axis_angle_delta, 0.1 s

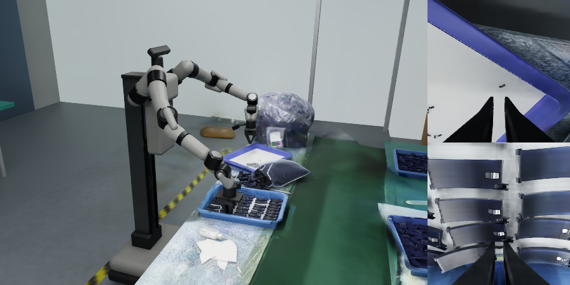R 503 -409 19, -1 1 -100, 100 0 -1, 8. L 403 323 76, 0 1 -100, -17 99 0, 11. Camera 906 -1720 836, -32 88 -34, 94 34 0

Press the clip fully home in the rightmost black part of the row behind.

right position: -0.7 -0.4 1.6; rotation: 0.00 -0.05 1.00 4.9; gripper: 0.7
left position: 0.2 -0.1 0.1; rotation: -0.25 0.94 -0.21 0.3; gripper: 1.2
